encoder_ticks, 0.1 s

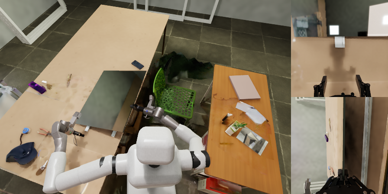R joints 34 18 -53 -87 122 13 -24, 499 134 146, 47 82 -31, -10 -30 -95, 5. L joints 54 73 -50 -97 -16 61 -64, 297 556 95, 16 -6 -99, -33 -95 0, 69. Camera -151 45 1288, 54 -3 -84, -6 -100 -1
2439,2257,1446,1056,3436,2192,1780,5,2662,2884,1477,943,1864,2742,1317,69

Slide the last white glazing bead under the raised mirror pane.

2418,2265,1441,1078,3423,2201,1834,0,2662,2884,1477,943,1865,2743,1317,70
